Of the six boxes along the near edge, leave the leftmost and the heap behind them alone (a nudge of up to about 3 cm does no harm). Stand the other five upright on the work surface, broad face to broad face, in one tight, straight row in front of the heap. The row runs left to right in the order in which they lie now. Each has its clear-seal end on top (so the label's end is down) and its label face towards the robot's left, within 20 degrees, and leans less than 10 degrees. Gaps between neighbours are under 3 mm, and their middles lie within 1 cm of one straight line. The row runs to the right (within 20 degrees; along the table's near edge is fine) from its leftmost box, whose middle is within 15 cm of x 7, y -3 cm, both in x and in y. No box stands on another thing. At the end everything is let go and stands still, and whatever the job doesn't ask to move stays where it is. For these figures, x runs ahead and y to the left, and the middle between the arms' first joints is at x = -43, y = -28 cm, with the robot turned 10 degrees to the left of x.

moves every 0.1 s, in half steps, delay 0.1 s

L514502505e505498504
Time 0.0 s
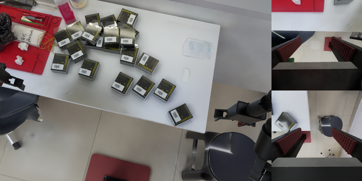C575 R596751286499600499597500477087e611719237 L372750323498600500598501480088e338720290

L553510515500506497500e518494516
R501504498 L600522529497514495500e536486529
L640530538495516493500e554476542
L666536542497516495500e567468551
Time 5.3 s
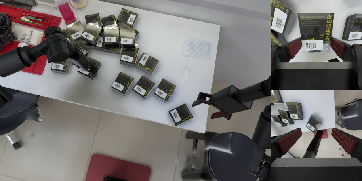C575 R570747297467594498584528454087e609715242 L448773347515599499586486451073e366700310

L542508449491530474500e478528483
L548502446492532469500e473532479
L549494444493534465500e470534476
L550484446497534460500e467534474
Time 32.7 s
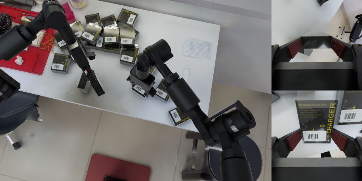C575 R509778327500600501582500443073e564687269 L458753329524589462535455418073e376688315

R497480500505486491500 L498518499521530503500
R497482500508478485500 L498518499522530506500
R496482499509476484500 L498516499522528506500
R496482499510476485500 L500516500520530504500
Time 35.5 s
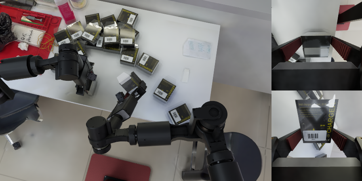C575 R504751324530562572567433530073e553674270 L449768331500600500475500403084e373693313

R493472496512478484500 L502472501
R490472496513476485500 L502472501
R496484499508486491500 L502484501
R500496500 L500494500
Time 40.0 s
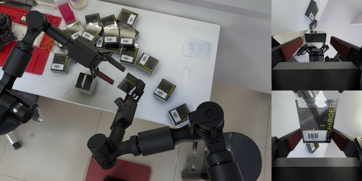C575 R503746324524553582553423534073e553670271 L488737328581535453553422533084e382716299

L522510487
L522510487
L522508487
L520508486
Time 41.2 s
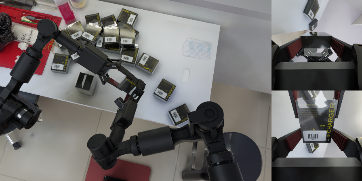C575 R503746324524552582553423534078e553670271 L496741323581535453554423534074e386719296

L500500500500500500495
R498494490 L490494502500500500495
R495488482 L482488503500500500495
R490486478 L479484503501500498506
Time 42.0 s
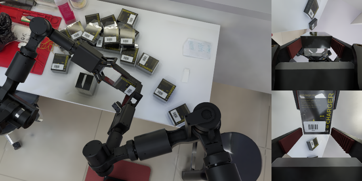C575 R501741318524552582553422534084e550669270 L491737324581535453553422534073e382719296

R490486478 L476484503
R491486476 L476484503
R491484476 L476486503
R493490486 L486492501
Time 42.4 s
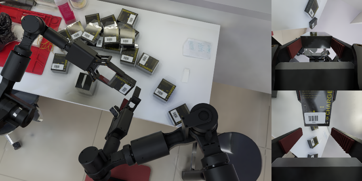C575 R500738314524552582553422534084e548668270 L486734324581535453553422534073e380720296

R497498497 L496498502
hold
hold
R507506501497506503500e504504501
R524528506486518509500e520512504
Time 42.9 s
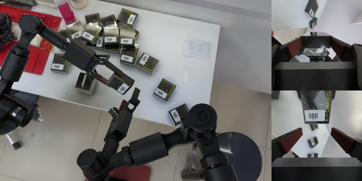C575 R499737312524552582554423534084e548669270 L485733324581535453553422534073e379720296

R546554511474536520500e542524507
R566576516464554532500e560534507
R577590515457566540500e574542507
R583594512453576544500e585546503
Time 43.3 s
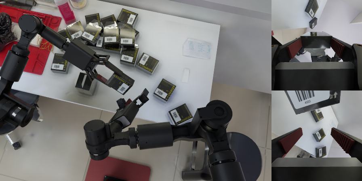C575 R509750314534573560576441529084e556674271 L485733324581535453553422534073e379720296

R580588509454582550500e591546497
R574576512458586554500e594542492
R571558520465584552500e591536487
R564540527472576547500e583528485
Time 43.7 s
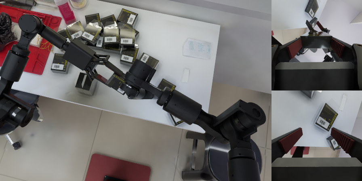C575 R524767317523596514597479488084e574682270 L485733324581535453553422534073e379720296

R556526533478564540500e570522484
R547514531486550531500e552514487
R531506522493532517500e534508492
R513502509496512507500e511502496
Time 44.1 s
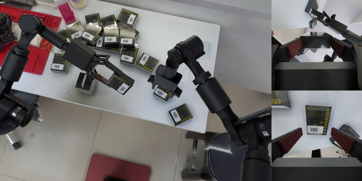C575 R534772323499600495587499450084e587686267 L485733324581535453553422534073e379720296

hold
hold
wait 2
R499510502 L494508500514508502500
R499520502 L489516501529516504500
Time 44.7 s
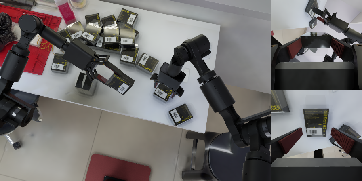C575 R535772324496600494585500447084e588687267 L484734324581536453554422532073e379720297

R500526500 L487518502531518504500
R498526499 L487520502531518504500
R498526499 L487520502530518505500
R498526499 L487518502530520505500
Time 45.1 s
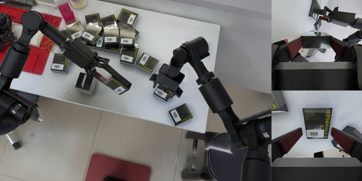C575 R534776324495600494585501447084e587689266 L481738324573549453558419506073e380716300

R500526497 L487518502531522504500
R500528497 L487520502531522504500
R501520498500498500495 L487520502530522505500
R500512500500498500495 L487518502530522505500
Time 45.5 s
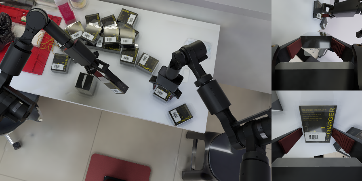C575 R534782324495600494585501447084e587691266 L479742325564561454558422477073e381712302

R500506500500500500495 L487518502529522504500
R501504498500500500491 L487520502527524505500
R500494500500500500491 L486520501527524505500
R500486500500500500491 L486518504527524505500
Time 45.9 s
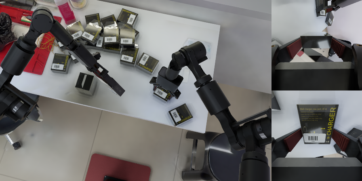C575 R534783324495600494585501448075e587691266 L476746325554573458554432451074e383710304

R500480500500500500491 L487518502526526507500
R500476500500500500495 L487520502526526507500
R499474502500500500495 L487520502526526507500
R497476500500500500495 L486520501526526507500
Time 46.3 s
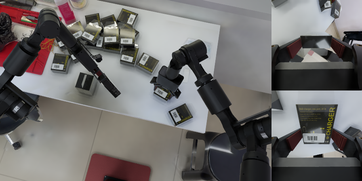C575 R535780324496600494585500448073e587690266 L472751326543583464545446429074e384708304

R494476500500498497506 L485518502525528508500
R492478501502494494500 L486520504523528510500
R489478501504486490500 L487520502522528509500
R487478499505482486500 L486518501522528509500
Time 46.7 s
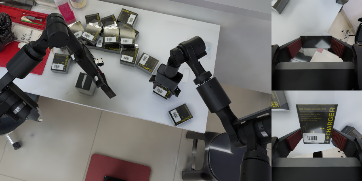C575 R533774324499600495587499451073e585687267 L469755326532591472530463412074e386706305

R484478500506480484500 L486518504523528510500
R484480500507476483500 L487520502520530510500
R484480500507476483500 L485520502519530512500
R484480500507478483500 L485520502519530512500
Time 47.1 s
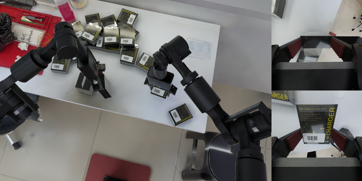C575 R531770324511599500593489464073e579684269 L466759327520596481511479403074e388705304

R484480500507478483500 L486518504518530513500
R484480500507476483500 L486518504518530513500
R482480500509476481500 L486518504518530513500
R482482500510478482500 L485520502517530515500
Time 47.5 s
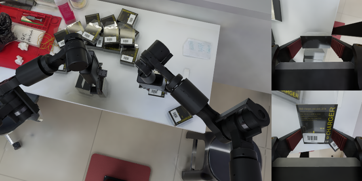C575 R528766324524597508595478479073e572681271 L463763328508599492490493401074e390704304

R482482500510478482500 L483520504512522511500
R484480500510478482500 L483520504508514507500
R484480500512478484500 L483518504505506504500
R482482500512476484500 L485512502
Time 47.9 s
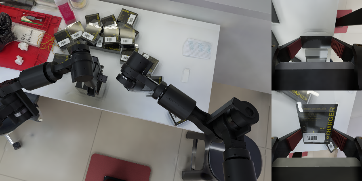C575 R525763323534592520594467492073e566679271 L460766328500600499475499403074e390705303

R482482500512478484500 L486508504
R483482498512478484500 L486506504
R483482498512478484500 L483504504
R482482500513478485500 L482504505
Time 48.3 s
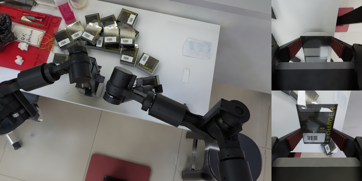C575 R521759323540585534590456504073e561678271 L457768329500600500475500403074e388706303

R482480500513478485500 L489508504
R482482500513478485500 L496514502
R482482500513478485500 L499510502500500500514
R484482500513478485500 L500504500500500500512
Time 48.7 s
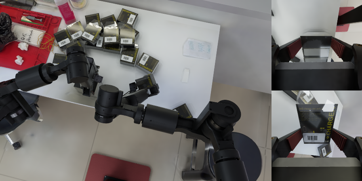C575 R518755323543576548583445513073e558677270 L455770329500600500475500403074e386707303

R490490499508488491500 L500502500500500500510
R490490499508488494500
R486486501511484491500
R489488501509488492500
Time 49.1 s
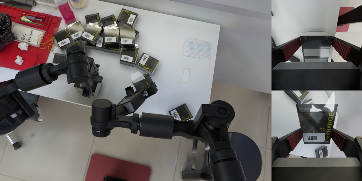C575 R515753323542569558577438518073e556676270 L455770329500600499475499403084e386707303

R487486499511486491500 L500490500
R482482500515480489500 L500478500
R477480499516478488500 L502472501
R479480497516478488500 L502470501
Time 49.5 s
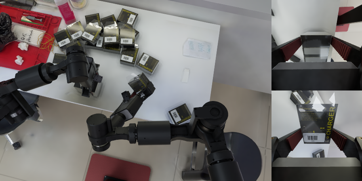C575 R512749323539560569569431521073e553676270 L455768329500600499475499403084e386707304

R480480498516478488500 L500472500
R479480500516478488500 L500472500
R487488499509488492500 L500484500
R496496499 L502494501
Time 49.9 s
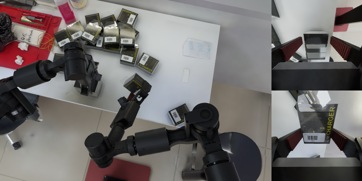C575 R508746323532549581560423523073e551675270 L455763329500600500475500403084e387705305

hold
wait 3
L502498501498496499500e500500500
L510490504495486493500e503500500
L522478509492474488500e504502498
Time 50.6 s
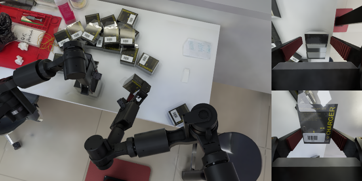C575 R508745323532548581559423523073e551675269 L455762330501600499478499403084e387704305

L532470512486462482500e508502497
L541462514480452477500e511504496
L545458516474442475500e512506495
L546454514467438474500e514508493
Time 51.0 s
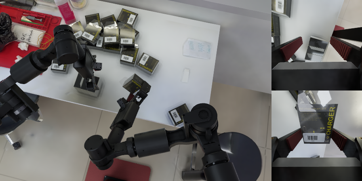C575 R508745323532548581559423523073e551675269 L462755332516598490509488401084e389705304

L549454511460436473500e517508493
L549456508453434475500e519508490
L547460504448436478500e522508490
L548462500441440480500e523508489
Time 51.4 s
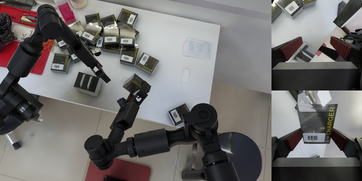C575 R508745323532548581559423523073e551675269 L471746335542587475549455426084e392707303

L548464494438446483500e526508488
L545468489438452486500e526508486
L543472484440460487500e524510484
L541474483443466490500e523508486
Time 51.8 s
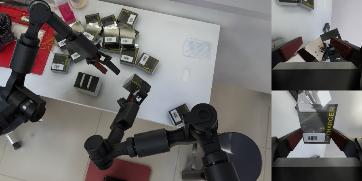C575 R508745323532548581559423523073e551675269 L481739333564566461563426477084e397709300

L536476484448474492500e521506489
L530482484456482493500e516504490
L523486486467486495500e514504491
L514492491481492497500e508504494
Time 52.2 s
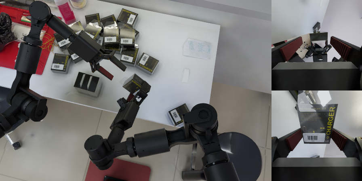C575 R508745323532548581559423523073e551675269 L488734330574548453560422517084e401710298

L505498497493498499500e504500498
hold
hold
hold
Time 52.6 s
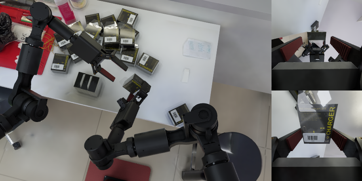C575 R508745323532548581559423523073e551675269 L489734329576544452559423522084e402710297

hold
L508504497
L518510492
L519512490
L519512490
L519512490
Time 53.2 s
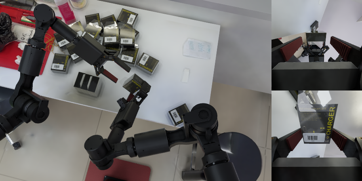C575 R508745323532548581559423523073e551675269 L492735328576544452559423523084e403710296

L521510489
L521510489
L521512489
L519512487e494508495
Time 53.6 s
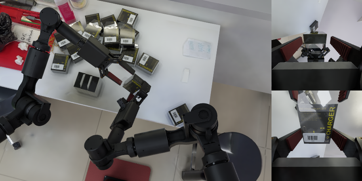C575 R508745323532548581559423523073e551675269 L497737326576544452559422523084e405711294

L519512487e493510496
L516514488
L516512488
L514508491500500500495
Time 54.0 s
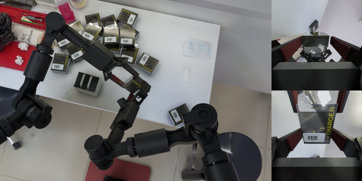C575 R508745323532548581559423523073e551675269 L500739324576544452559422522084e404712293

L510506495500500500495
L505504497500500500495
L501502498500500500491
R501500498500500500514 L500500500500500500491
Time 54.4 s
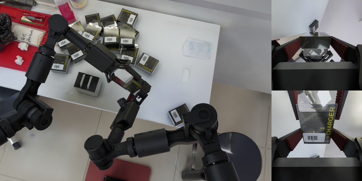C575 R508745323532548581559422523073e551675269 L502740322576544452559423523078e405713292

R500500497500500500513 L500500500500500500491
R498500499500500500511 L500500500500500500491e488502505
R500500500500500500505 L500500500500500500495e488502505
R495494490 L489496504500500500495
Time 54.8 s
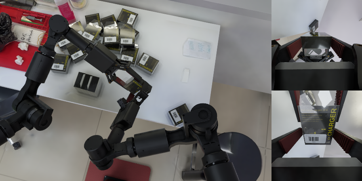C575 R508745323532548581559422522084e550675269 L503740322576544452559422522074e404713293

R490486484 L482488505500500500495
R487484481 L478484507500500500506
R486486480 L478484507
R487486478 L479484508
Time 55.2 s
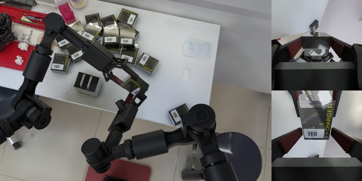C575 R506742320532548582559422522084e548674269 L499738323576544452559423522074e403713293

R487486478 L479484508
R486486480 L478484507e475502513
R486486480 L478484507e473502513
R492492488 L486492504
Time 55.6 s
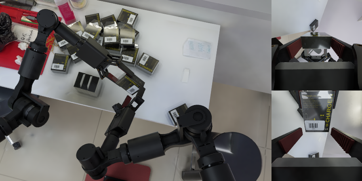C575 R504739316532548582559422522084e546673268 L494735325576544452559422523074e400713295

R497498495
hold
hold
hold
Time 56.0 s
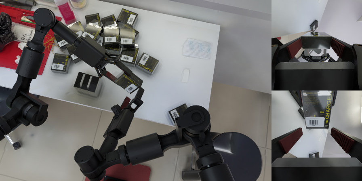C575 R503739315532548582559422522084e545673268 L493734326576544453559422523074e399713296

hold
hold
hold
R508510499496504505500e509504502
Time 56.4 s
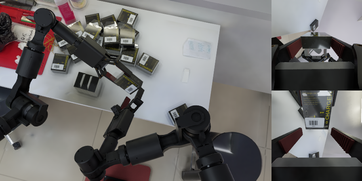C575 R503739315532548582559422522084e545674268 L493734325576544452559422522074e399713296

R531538492487516515500e532514506
R558574482476530527500e559526509
R579602468466546539500e587538510
R593614454459562549500e612548505
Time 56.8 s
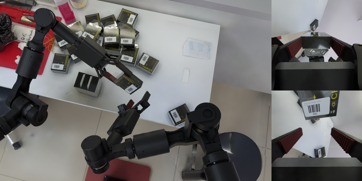C575 R510749311536563569574436520084e554677269 L493734325576544452559422522074e399713296

R597610444458574554500e632550496
R594598441461584556500e642548484
R586576445467592556500e648542471
R582550458471596551500e648530459
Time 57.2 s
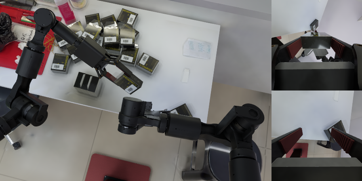C575 R528771300530591527595474482084e580686267 L493734325576544452559422522074e399713296

R579524474478594547500e641518448
R574504488484586539500e630508443
R568490501489576530500e610498445
R559482509492562525500e588490452
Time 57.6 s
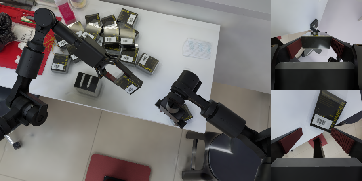C575 R543775295506600500568496427084e607690258 L493734325576544452559422522074e399713296

R546480511495546517500e566488462
R530486508498528509500e540490476
R514496505500508503500e516496490
R504500501
